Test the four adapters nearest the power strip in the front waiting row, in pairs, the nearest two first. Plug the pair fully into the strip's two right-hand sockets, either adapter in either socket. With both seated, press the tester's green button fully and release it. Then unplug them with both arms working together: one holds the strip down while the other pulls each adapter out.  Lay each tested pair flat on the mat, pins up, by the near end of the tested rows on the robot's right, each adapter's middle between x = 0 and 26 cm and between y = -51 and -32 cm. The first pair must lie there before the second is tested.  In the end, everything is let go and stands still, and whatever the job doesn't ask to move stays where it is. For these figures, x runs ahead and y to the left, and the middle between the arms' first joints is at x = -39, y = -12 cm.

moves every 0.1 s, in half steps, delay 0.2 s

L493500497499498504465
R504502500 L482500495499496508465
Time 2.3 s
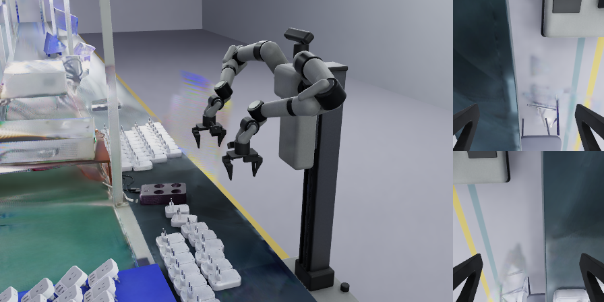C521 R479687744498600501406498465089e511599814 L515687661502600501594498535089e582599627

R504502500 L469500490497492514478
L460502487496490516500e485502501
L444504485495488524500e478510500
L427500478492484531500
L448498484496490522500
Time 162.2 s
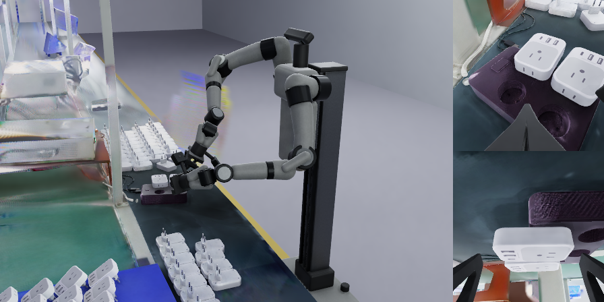C521 R457697690450586495509500400089e492603768 L447695664438541567574500568000e566662648

R507516498
R507516498
R508512497
R508510497
R508508497
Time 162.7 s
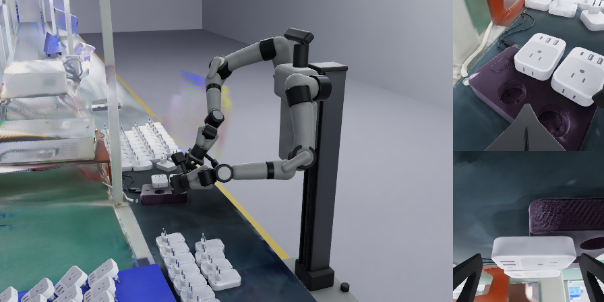C521 R457699691450586495509500400089e492604768 L447695664438541567574500568000e566662648

R507506498
R507506498
R509506499
R508504497
R505502498
R503500497
hold
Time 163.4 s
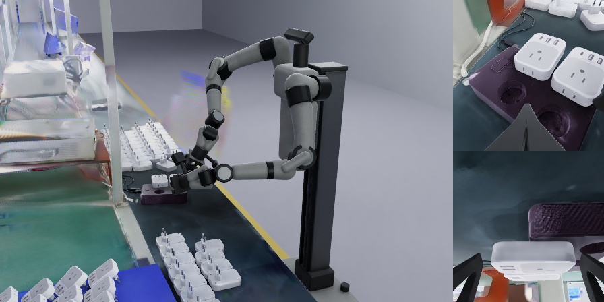C521 R458700690450587495510500400089e492605767 L447695664438541567574500568000e566662648

hold
R496502499501498498500 L496508505
R491506496500498494500 L492516510
R480508497 L485526518
R474506496 L483528521
R482506495 L483518517
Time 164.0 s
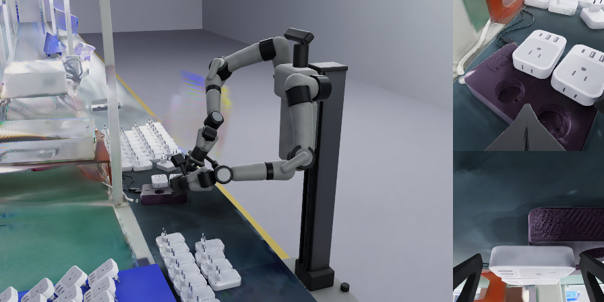C521 R457701690451587495512500401089e492606767 L447698665439541568574499568000e565662649

R484508496 L488512508
R481506495 L493510502
R480504497 L495510502
R486502497 L497510503
R491502496 L497508503
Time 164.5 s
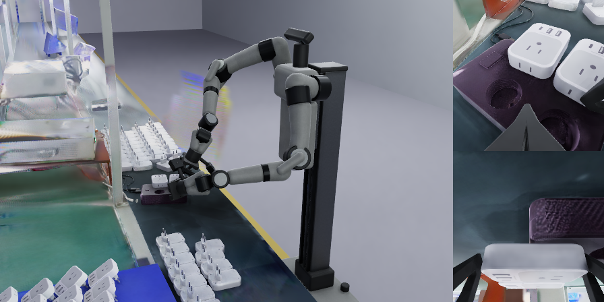C521 R452703690452588495511500401089e492607766 L445703668439541568574499567000e562663652

R491502496 L499512502
R490502498 L502516501
R493500497 L502514501
R494498498499500497460 L503514499
R497498497499500497460 L503518499
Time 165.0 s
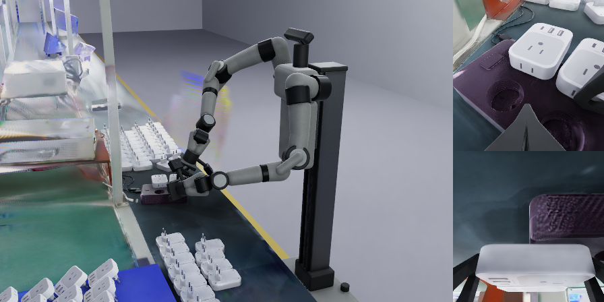C521 R450704690452588495511500401089e492608765 L444703668439540568574500567000e561663652

R497500501501502498460 L504518500
R496498500500502500460 L504516500
R496498500500502500460 L504516500
R497498501 L504516500
L504516500
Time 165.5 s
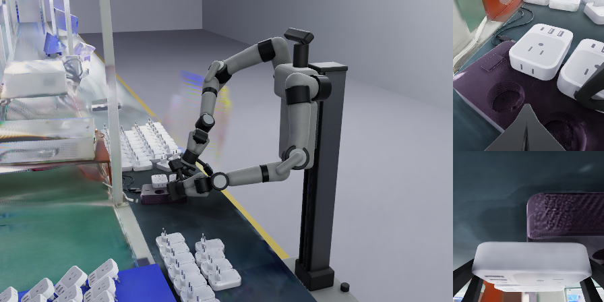C521 R450704689453588494512500401082e492608765 L444703668438539568574501567000e561663652

L504516500
L504516500
L504516500
L504516500
L504516500
L504516500
L504516500
R496496500 L504516500
R496492499 L504516500
R494484498 L504516500
R493476495 L504516500
R493462497 L504516500
R494450498 L504516500
R494434498 L504516500
R497430503 L504516500
R496428505495502496490 L507514498
R496434509490504492490 L510510497
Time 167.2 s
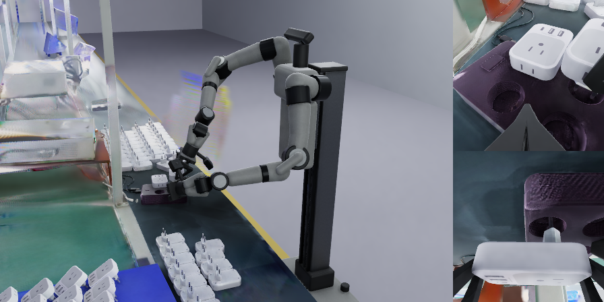C521 R450695688453588494512500401082e492603767 L444703668438539568574501567000e561663652

R498452516483506483490 L522494487
R501464515476506478490 L534476479
R500468517473508475490 L538462485509496499540
R504472517472508472490 L538458495517492500540
R507472515470508471490 L540466519529490498540
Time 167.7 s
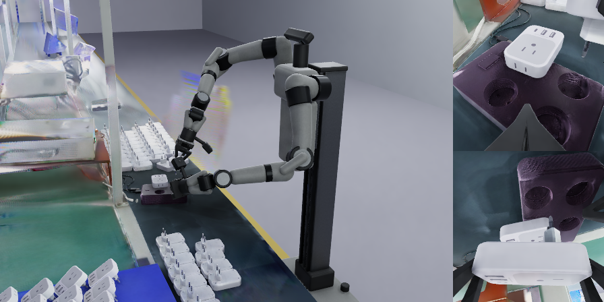C521 R451683690464592483508485401082e493596775 L448700667438539569574500567004e566664651

R509474516470508471490 L538472534535486498540
R507472515470508471490 L532472540537486499540
R505472515470508471490 L530474539535486498528
R505472515471508474490 L529470537535486498511
R502474516473508475490 L529464541538486502500
